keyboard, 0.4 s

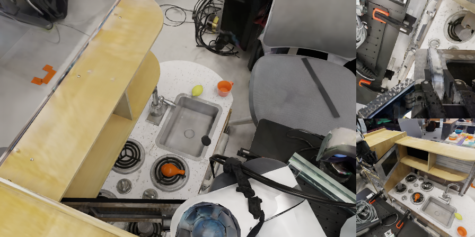R 37 685 147, 2 97 24, -100 2 0, 22. Camera 1044, 0 87 50, 100 0 0

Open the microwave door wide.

> x22
